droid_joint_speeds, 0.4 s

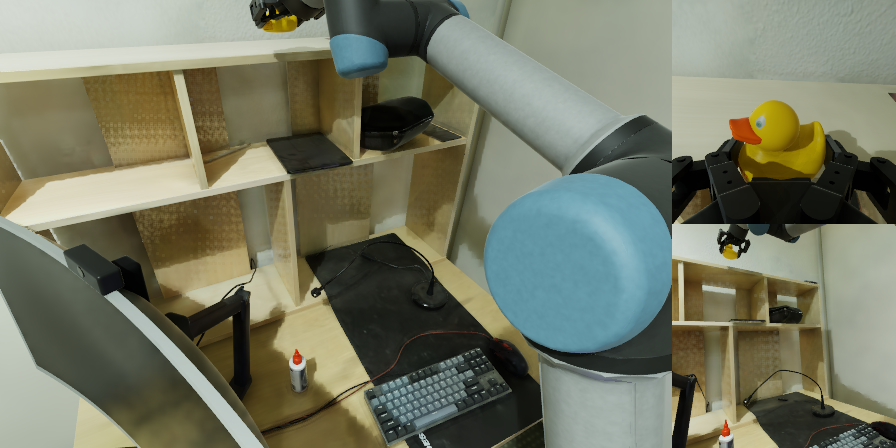R joints -179 -67 49 -140 -88 -1, 803 156 824, 93 6 -38, 6 -100 -1, 68. Camera 68 422 867, 73 -39 -55, -47 -88 0

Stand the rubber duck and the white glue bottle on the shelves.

[-0.01, 0.39, -0.47, 0.08, 0.01, 0.00, 0.67]
